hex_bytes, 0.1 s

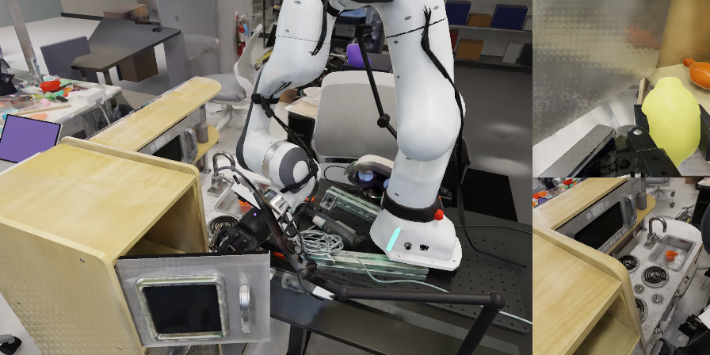R -111 586 504, -66 34 -67, -73 -9 68, 36. Camera 857, 0 56 83, 100 0 0

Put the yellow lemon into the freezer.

7D88BA8BF7307EC7ACFFF
